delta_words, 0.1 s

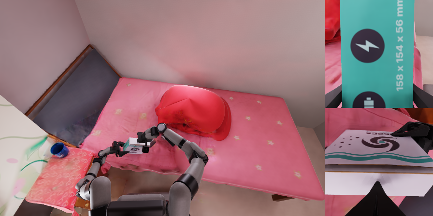R -146 1018 484, -48 88 5, -87 -46 -17, 0. L -246 1123 472, 99 5 14, 14 1 -99, 56. Camera 1214, 2 79 62, 100 -2 0

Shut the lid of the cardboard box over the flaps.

R left 2 down 3 near 1 tipaway 0 L right 0 tipaway 0 close 4
